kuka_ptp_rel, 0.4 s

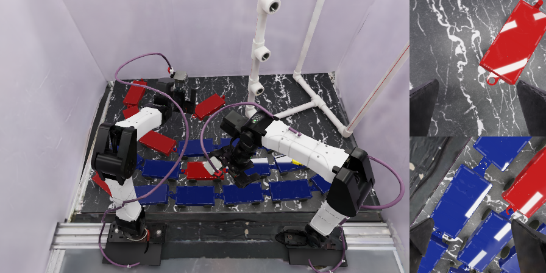R joints 50 95 84 -73 -31 -77, 160 -28 167, -33 40 -85, 78 63 -1, 91. L joints -14 107 72 3 4 -1, 503 169 129, 80 -27 -53, -29 -96 6, 92. Camera -175 15 939, 53 6 -84, 4 -100 -5

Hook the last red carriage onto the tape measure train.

R: GRIP(91.6)
L: PTP_REL {A1 -2.58, A2 15.20, A3 24.23, A4 -11.02, A5 9.43, A6 11.37}
L: GRIP(91.8)
